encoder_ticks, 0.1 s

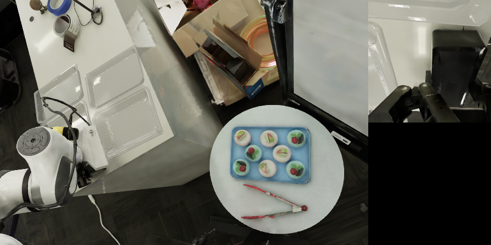R joints 27 20 14 -119 31 138 -106, 411 444 20, -21 37 -91, -86 -51 -1, 49. Camera 465 -190 717, 16 39 -91, 9 -92 -38
2355,2271,2205,693,2405,3622,846,49

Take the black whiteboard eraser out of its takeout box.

2358,2264,2200,689,2402,3620,856,35
